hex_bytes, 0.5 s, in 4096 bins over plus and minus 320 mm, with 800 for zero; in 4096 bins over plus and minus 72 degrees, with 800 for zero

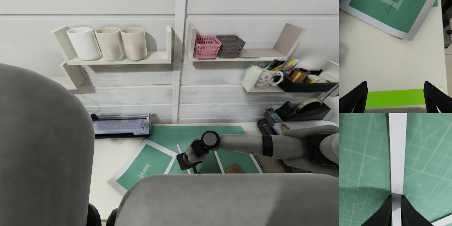R 88 641 271, -3 99 14, -95 1 -32, 9. L -370 387 234, 54 84 -2, -2 -1 -100, 60. Base. Camera 656, 0 71 70, 100 0 0

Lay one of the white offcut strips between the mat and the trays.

7F77FE7F87FD7FE801FFF800800800800800800549800800800
